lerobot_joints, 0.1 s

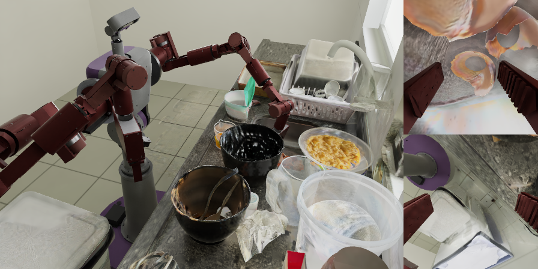R joints 34 27 9 -113 121 118 17, 281 -416 388, 2 -1 -100, 67 -74 2, 92. L joints -20 84 57 -65 -144 68 -10, 576 243 21, -20 5 -98, -35 -94 2, 60. Camera 699 -1010 975, -28 78 -56, 94 34 0
{"right_j1.pos": 33.9, "right_j2.pos": 27.0, "right_j3.pos": 8.7, "right_j4.pos": -113.3, "right_j5.pos": 121.0, "right_j6.pos": 117.9, "right_j7.pos": 16.5, "right_grip.pos": 100, "left_j1.pos": -20.1, "left_j2.pos": 84.3, "left_j3.pos": 57.4, "left_j4.pos": -65.3, "left_j5.pos": -143.8, "left_j6.pos": 67.7, "left_j7.pos": -10.3, "left_grip.pos": 66}

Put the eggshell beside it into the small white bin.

{"right_j1.pos": 33.9, "right_j2.pos": 27.0, "right_j3.pos": 8.7, "right_j4.pos": -113.3, "right_j5.pos": 121.0, "right_j6.pos": 117.9, "right_j7.pos": 16.5, "right_grip.pos": 100, "left_j1.pos": -20.1, "left_j2.pos": 84.4, "left_j3.pos": 57.5, "left_j4.pos": -65.3, "left_j5.pos": -144.0, "left_j6.pos": 67.7, "left_j7.pos": -10.7, "left_grip.pos": 60}
